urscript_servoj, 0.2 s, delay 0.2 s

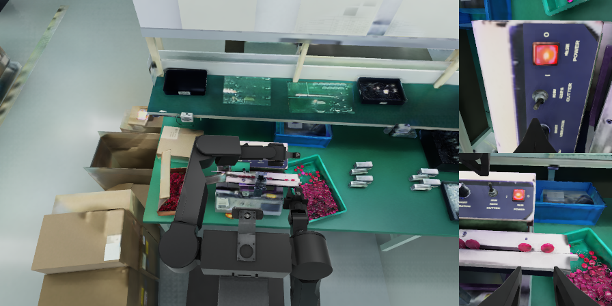R joints 17 8 -1 -130 -6 -2 42, 349 -221 308, 94 3 -33, 4 -100 2, 28. L joints 89 6 -106 73 64 -3 -72, 502 -130 343, 47 2 -88, -88 -1 -47, 0. Camera -180 45 1502, 51 2 -86, 6 -100 1
servoj([0.2954, 0.1352, -0.0256, -2.2712, -0.1117, -0.0416, 0.7362]) # right
rq_move(183) # right
servoj([1.5567, 0.1054, -1.8470, 1.2729, 1.1170, -0.0477, -1.2514]) # left
rq_move(255) # left

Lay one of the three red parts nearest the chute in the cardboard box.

servoj([0.3599, 0.1578, -0.0749, -2.2958, -0.1781, -0.0456, 0.6601]) # right
rq_move(180) # right
